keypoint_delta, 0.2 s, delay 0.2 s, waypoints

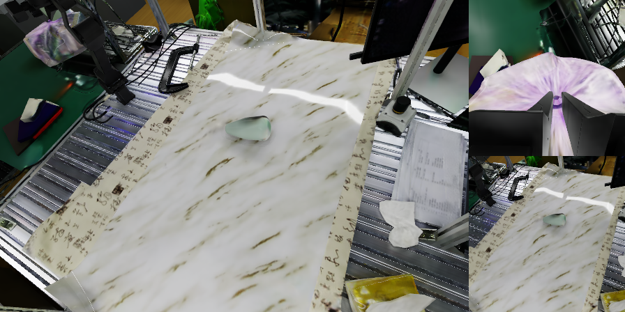R -749 374 898, -46 83 30, 70 13 70, 7. Camera 686, -15 83 53, 98 18 0

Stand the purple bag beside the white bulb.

R529503511520500534516498518
